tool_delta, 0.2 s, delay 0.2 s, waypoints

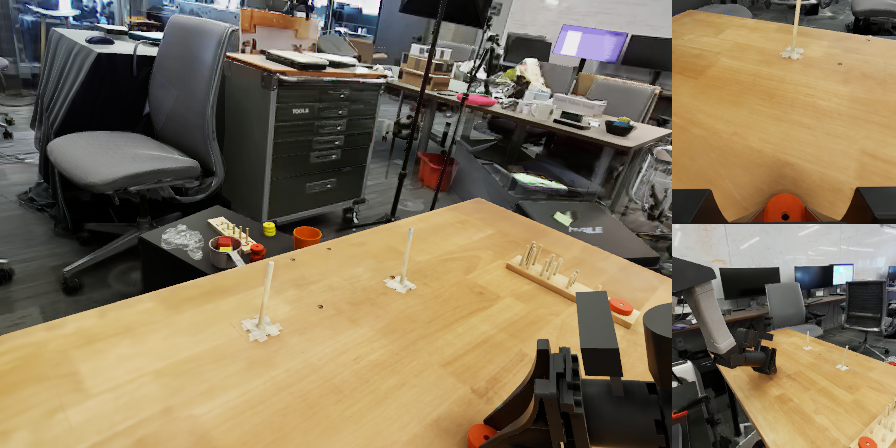R 214 370 300, -80 45 38, 43 0 90, 33. Camera 385, 6 43 90, 99 -13 0

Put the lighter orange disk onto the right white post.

R591568503489501510490
